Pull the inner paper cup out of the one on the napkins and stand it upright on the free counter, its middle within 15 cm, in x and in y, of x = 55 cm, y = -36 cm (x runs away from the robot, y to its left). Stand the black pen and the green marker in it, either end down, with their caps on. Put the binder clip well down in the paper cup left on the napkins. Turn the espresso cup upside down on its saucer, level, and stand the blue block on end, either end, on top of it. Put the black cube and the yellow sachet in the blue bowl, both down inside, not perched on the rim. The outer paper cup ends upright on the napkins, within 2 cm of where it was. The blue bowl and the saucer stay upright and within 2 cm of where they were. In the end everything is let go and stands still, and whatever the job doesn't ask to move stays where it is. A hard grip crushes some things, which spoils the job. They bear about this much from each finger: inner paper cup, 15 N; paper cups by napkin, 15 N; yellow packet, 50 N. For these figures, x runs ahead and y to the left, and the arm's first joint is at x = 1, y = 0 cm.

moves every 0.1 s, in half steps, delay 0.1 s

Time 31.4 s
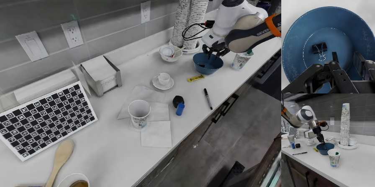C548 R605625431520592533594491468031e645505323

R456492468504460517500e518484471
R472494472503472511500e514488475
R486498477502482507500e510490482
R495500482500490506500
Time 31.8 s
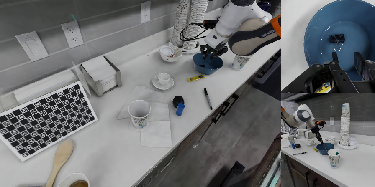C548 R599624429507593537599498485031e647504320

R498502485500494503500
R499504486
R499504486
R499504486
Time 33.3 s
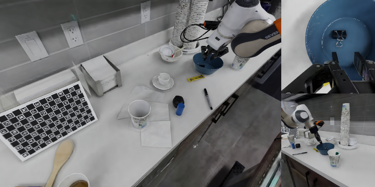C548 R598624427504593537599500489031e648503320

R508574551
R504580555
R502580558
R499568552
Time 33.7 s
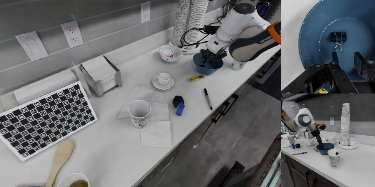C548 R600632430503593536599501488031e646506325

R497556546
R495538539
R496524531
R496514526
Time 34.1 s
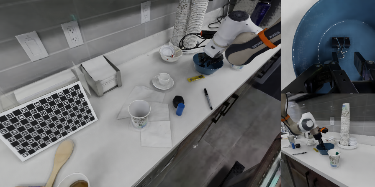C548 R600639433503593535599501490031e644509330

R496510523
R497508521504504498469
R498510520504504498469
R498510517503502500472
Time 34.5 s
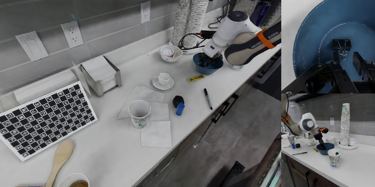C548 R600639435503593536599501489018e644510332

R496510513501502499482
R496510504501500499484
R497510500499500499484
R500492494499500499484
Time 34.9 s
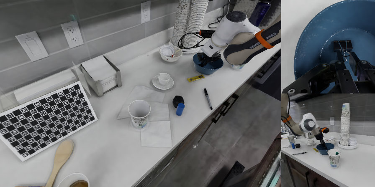C548 R600639437504592538599501488017e643511333

R501474493
R501446493
R501418493
R502388489
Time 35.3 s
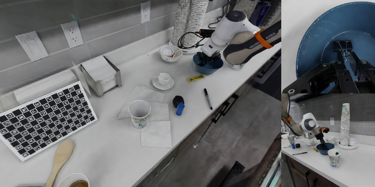C548 R599638438504592538599501488017e643510332

R505368483
R507372477
R511386475
R513422474494498500490
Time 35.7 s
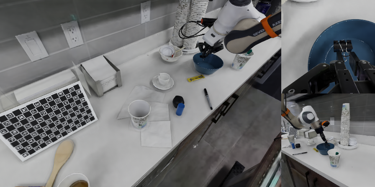C548 R598621439505592540599501487017e646506326

R513454474493498499490
R511476475493498499490
R509486475493496499490
R509486475494496500490
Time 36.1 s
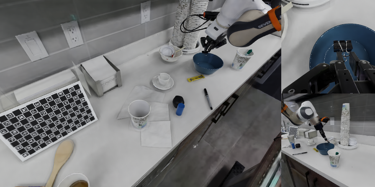C548 R599617439505592539599500487017e647504323

R509486478494498500490
R510486480
R509486481
R506490484
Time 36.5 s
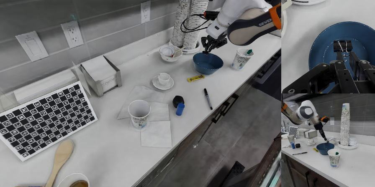C548 R599616438505593538599500488017e648504322

R504496490
R501500496
hold
R499504504
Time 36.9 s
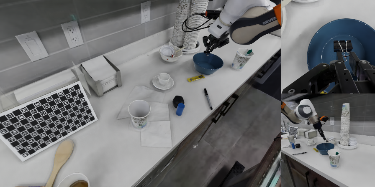C548 R600615436505593537599500488017e649503320

R499504504
R499502504
R497502506
R497502506
R497502506
R497502506
R497502506
R497502506
R497502506
R497502506
R497502506
R497502506
R497500506
R499500504
hold
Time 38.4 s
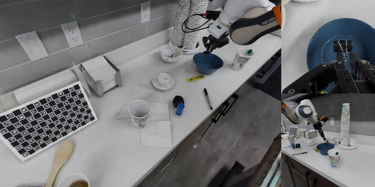C548 R600615436505593537599500488017e649503320

R493498499e499500501
R476496494499504504490e494502500
R447494485496510507490e486502501
R408490471495518512490e475506501
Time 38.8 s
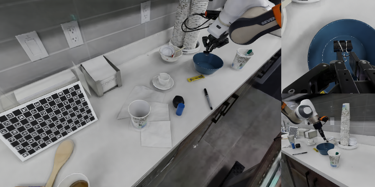C548 R599615436504593537599501487017e648503320

R371488452492524512490e465508501
R345486434488530513490e455510500
R324482415485534514490e447512496
R309478396484538515490e440514495
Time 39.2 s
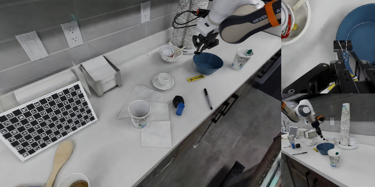C548 R581613430500594534597508477017e644504320

R299476374481542515490e434516490
R293476353478544513490e431518484
R297474332477544511490e427520480
R304474314475544510490e426522474
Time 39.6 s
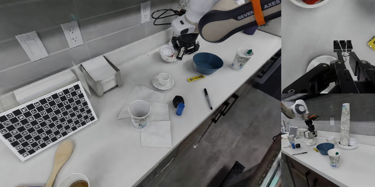C548 R545609407496597524588515455017e634506317

R317472299475544507490e429522469
R335472291476544503490e430522464
R355470287477540498490e434522460
R376472290477538496490e438522458
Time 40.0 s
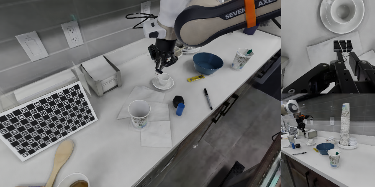C548 R520606379495599514578513439017e625508313

R400472300480534493490e445522459
R422474320483530492490e454520462
R442478349487524491490e461516465
R462482383490520491490e469514472
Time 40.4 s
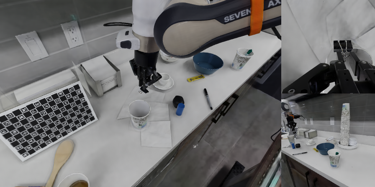C548 R503602347496600503568505427017e618511307

R479486425494514492490e479510481
R494490465495510493490e487508491
R504492490500508494490
R509494502500506494490
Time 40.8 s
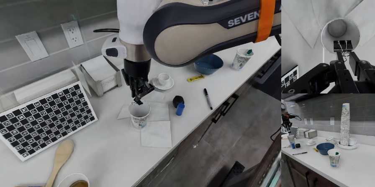C548 R498601334498600500564501423017e615512304

R510494501500504494490
R508494497500504494490
R508494494
R507494495
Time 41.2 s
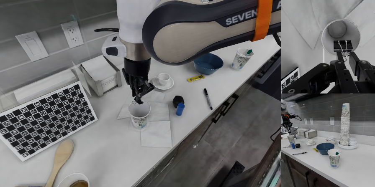C548 R499600335499600499562500422017e615512304

R504496496
hold
hold
hold
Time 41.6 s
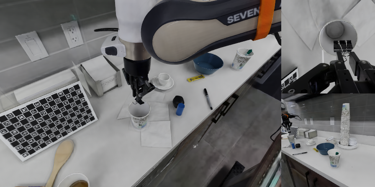C548 R499600334500600500562500421017e614513304

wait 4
R502522504
R505544507
R505566510
R506580511
R505586510
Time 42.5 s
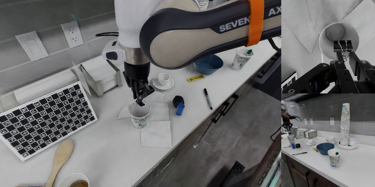C548 R500607335502600499561498421017e613514304

R506586508
R506582505
R506580505
R506572503
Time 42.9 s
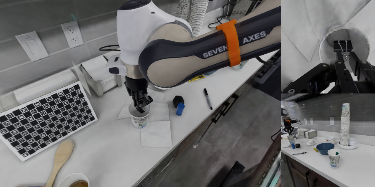C548 R500619336502600500561498420017e610516305

R506564503
R504550501500496506490
R503540503500496506490
R503524503500496506490
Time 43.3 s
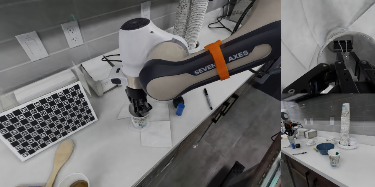C548 R500627336502600500561498420017e608518305

R504512501
R504504501
R506502503
R506502503499496504514
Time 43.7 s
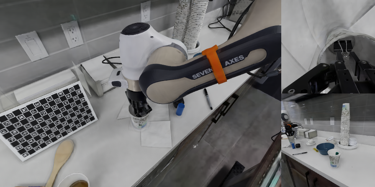C548 R500629336502600500561499420017e607519306

R506502503499496504506
R507500501500496503506
R507498498
R507496495
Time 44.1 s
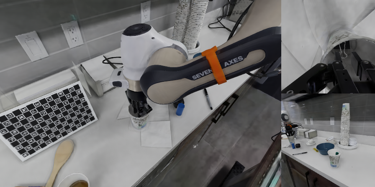C548 R500630337501600500561500421022e607519306

R505494494
R504470496
R503450497
R501424499
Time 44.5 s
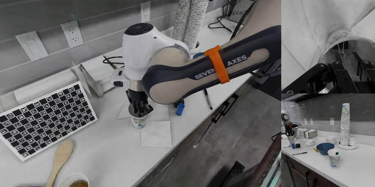C548 R500627336499600500562501422022e609517305

R507404498
R507404498498500496506
R503410500498500496506
R500442500
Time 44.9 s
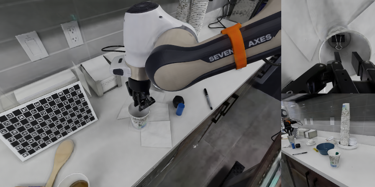C548 R501616336498600500562501422026e613514304

R497472500
R497494500
R496504502497502495500
R496504502
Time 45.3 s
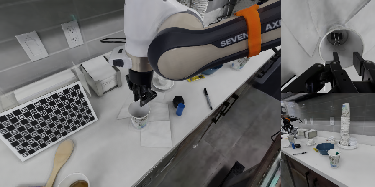C548 R502610336498600500562501422029e615512304

R492504503
R489504503
R489504501
R492504500
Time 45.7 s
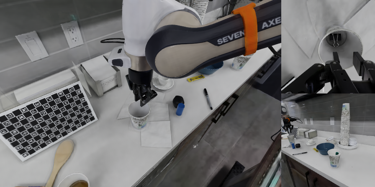C548 R501610336500600499562499422029e614513304

R494502500
hold
hold
R503498500
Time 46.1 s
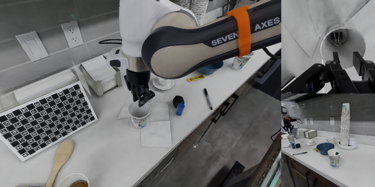C548 R500611336500600499562499422029e613514305

R504498498
R504498498
R504498498
R504498498
R504498498
R504498498
R504498498
R504498498
R504498498
R504498498
R504498498
R504498498
R504500498
R504500498
hold
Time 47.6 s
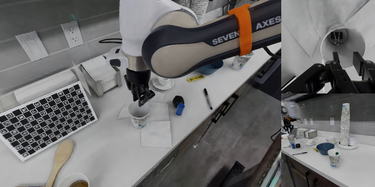C548 R500610336500600499562499421029e613514305

R504502504e503498500
R512504513500496500500e506498503
R522508530499492499500e509496508
R537512549499486499500e514494515
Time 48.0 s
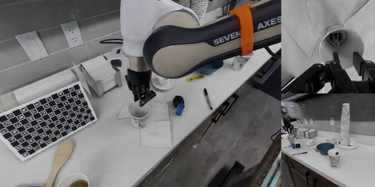C548 R502610337501600499562499421029e614513305

R552516571496478499500e521490521
R567520584494474497500e527488527
R580524593493470499500e533486529
R593526597492466500500e538484529
